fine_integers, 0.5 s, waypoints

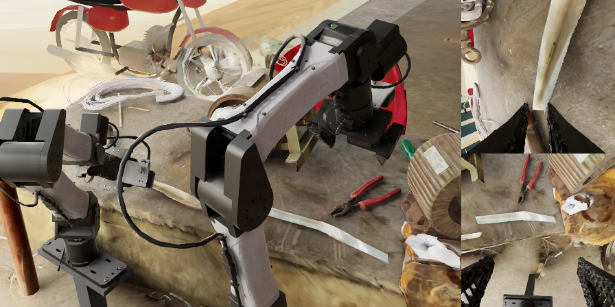R 274 -249 301, 45 2 -89, 1 -100 -2, 94. L 245 288 46, 74 1 -68, -66 -23 -72, 23. Camera -459 -501 757, 69 49 -53, 58 -82 0
27425,-24914,30095,-30335,-8,-7276,9389,24507,28822,4576,-19567,15406,-8534,2284

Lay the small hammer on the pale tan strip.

27417,-24909,30105,-30332,-7,-7278,9398,25464,31929,8553,-25981,8473,-6338,3508
